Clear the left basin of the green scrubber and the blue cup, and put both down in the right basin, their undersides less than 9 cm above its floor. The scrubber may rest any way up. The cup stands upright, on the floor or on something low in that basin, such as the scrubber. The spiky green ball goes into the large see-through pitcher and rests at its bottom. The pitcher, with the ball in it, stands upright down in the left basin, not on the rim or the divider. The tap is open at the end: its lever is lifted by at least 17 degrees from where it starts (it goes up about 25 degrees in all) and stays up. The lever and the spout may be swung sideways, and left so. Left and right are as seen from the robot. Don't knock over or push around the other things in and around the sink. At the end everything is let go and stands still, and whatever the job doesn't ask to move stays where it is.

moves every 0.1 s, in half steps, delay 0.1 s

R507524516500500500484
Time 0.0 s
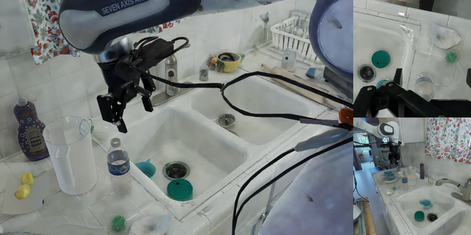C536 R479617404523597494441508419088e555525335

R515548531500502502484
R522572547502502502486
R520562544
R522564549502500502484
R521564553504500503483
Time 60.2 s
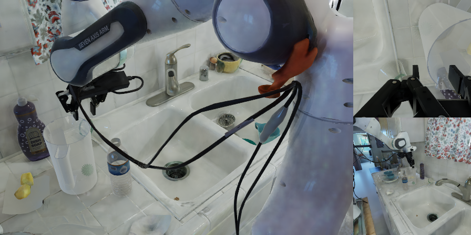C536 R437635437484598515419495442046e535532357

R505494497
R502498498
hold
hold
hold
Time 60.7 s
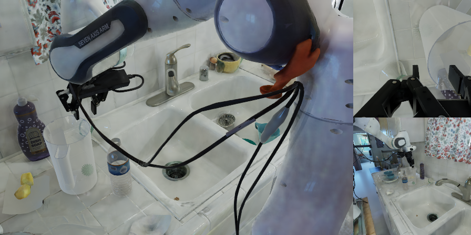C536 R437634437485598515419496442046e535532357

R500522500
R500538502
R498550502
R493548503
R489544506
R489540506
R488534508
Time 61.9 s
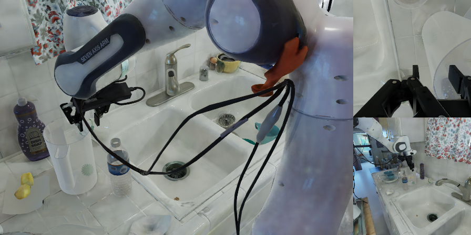C536 R438644436487598513418497442046e533533360

R491518506
R489514506
R489510506503500505460
R491510504501500504460
R495508503502500502460
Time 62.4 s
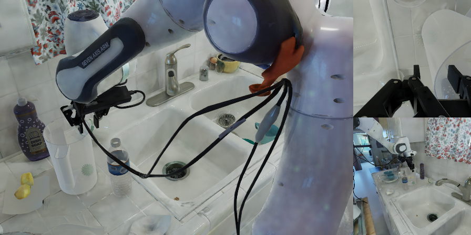C536 R437646437485598514419496442033e533534361

R498504502500500502467
R500500500500500500478
R500498500500500500488
hold
hold
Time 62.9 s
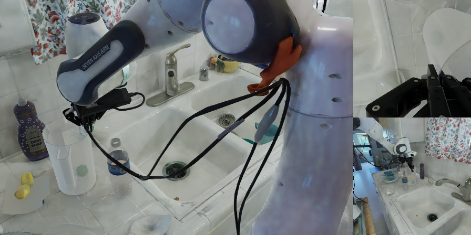C536 R437647437485598515419496442004e532534361

hold
hold
hold
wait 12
R500470500
R500442500
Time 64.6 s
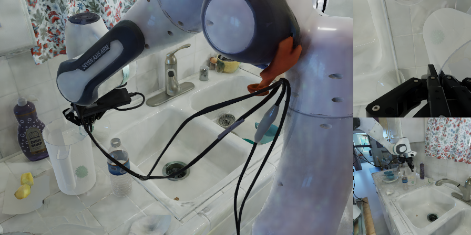C536 R437646437484598515419496442004e533534360

R502418498
R505406495
R506430491
R504460487
R504488487494498499497
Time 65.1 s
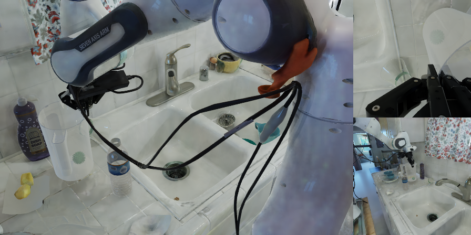C536 R437632439484597518418497443004e535532357

R502504488492498499497
R502508490492498499497
R501508492494498499497
R501506494
R498504498
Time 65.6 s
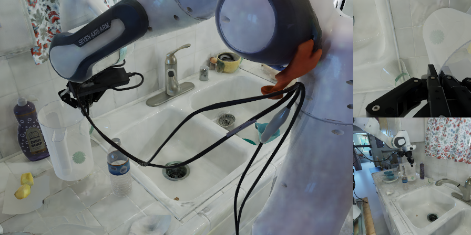C536 R437632437485598515418496442004e536531356

hold
hold
hold
hold
hold
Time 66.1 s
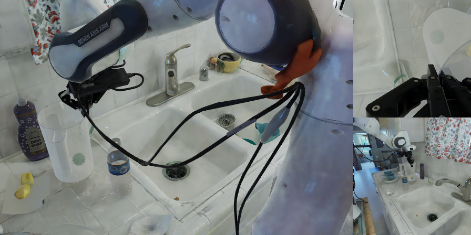C536 R437633437485598515419496442004e536531356

R499498504
hold
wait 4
R518466524
R534430547
R553400568
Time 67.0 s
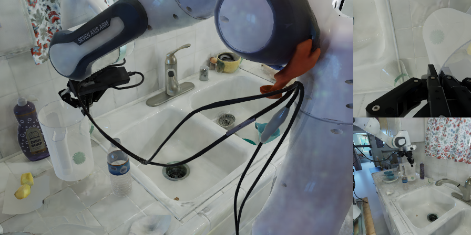C536 R438630439485598514419496442004e537531356

R565382579
R578382577
R584390574
R584416562
R582438551
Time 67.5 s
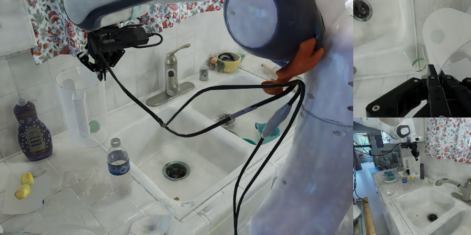C536 R452610455484598515419496442004e540530356

R580454543
R554472526
R559482523
R569490521
R585492525
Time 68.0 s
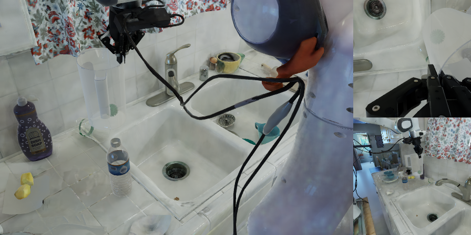C536 R463605463485598514419496442004e543529356

R572494517
R577504512
R581514504
R591522504
R573518499
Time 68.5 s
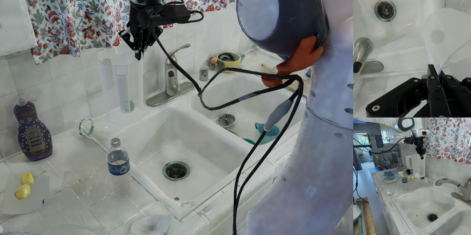C536 R477606469485598513419496441004e546529356

R573524499
R575530499
R583536503506502503497
R567528500506502503497
R569530500506502503497
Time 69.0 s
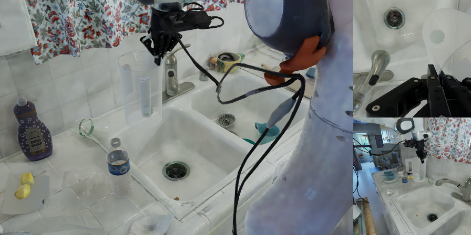C536 R491611470486598512419495442004e549528354

R573534501506502503497
R581540500506502503497
R567530500506502503497
R569532500506502503497
R569534500508502503497
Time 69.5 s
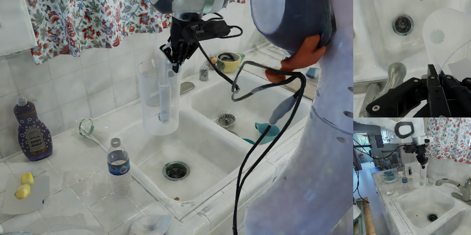C536 R503618472486598511419495441004e551528354

R579540500508502503497
R564532497506502503497
R564538497506502501497
R561546501506502501497
R567558502508502501497
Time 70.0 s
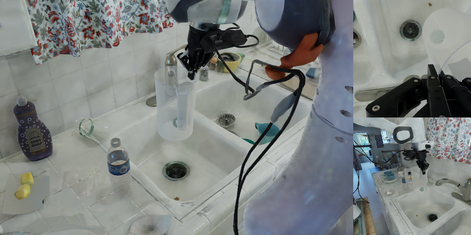C536 R515625473485598511419495441004e552528354

R553546501506502503497
R548558505506502501497
R545566508506502501497
R547580510506502501497
R537566509506502501497
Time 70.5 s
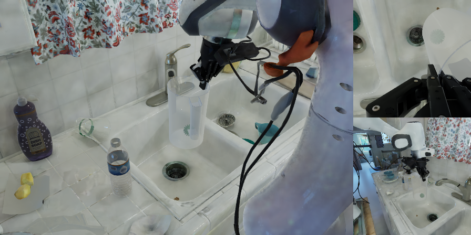C536 R524636474484598512419494441004e553528357

R533572510
R527576509506502499497
R525588509506502499497
R521570506
R517574507
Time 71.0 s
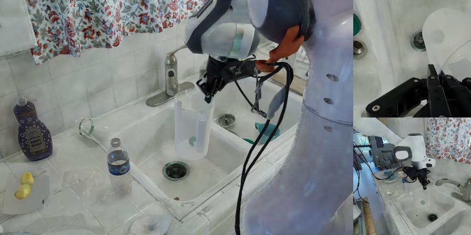C536 R528650475484598512419494441004e551531363

R511578508
R508588510
R507570505
R505576507
R503578507
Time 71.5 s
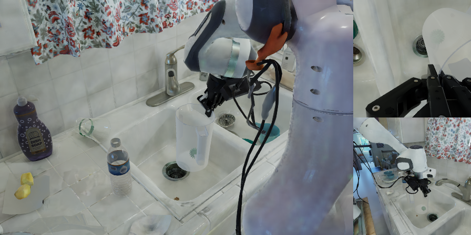C536 R528664476484598512419494441004e549535371

R503588509
R505572507
R507578507
R506580511
R506582513
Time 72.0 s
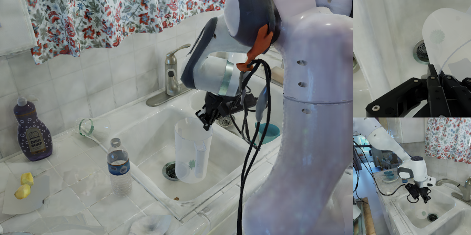C536 R527679476484598512419494441004e546540380

R506570513
R508564514
R508556514
R508548514
R508540512
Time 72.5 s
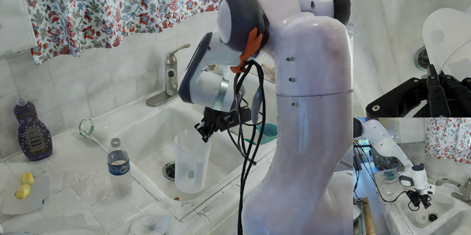C536 R527691476484598512419494442004e545546387

R508532512
R508526510
R506520509
R507518507
R509518508
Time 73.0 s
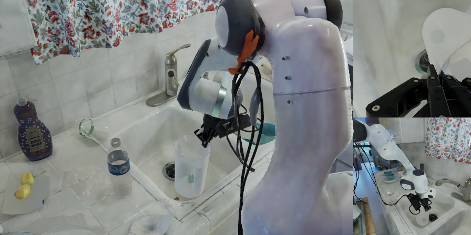C536 R527697477484598512419494442004e545550391

R509518508
R509514506
R509508506
R509506506
R509506506505502497533
